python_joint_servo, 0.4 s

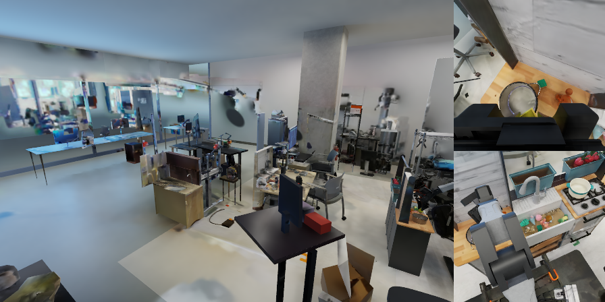R joints 2 144 105 -19 -22 -20, 552 70 280, 48 40 -78, 50 -85 -12, 37. Camera 1027 2990 1475, 56 -79 -25, -81 -58 0
arm.servo_j([0.034, 2.513, 1.836, -0.331, -0.390, -0.342])
arm.gripper.move(0.037)

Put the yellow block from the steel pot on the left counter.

arm.servo_j([-0.115, 2.513, 1.928, -0.562, -0.570, -0.728])
arm.gripper.move(0.033)
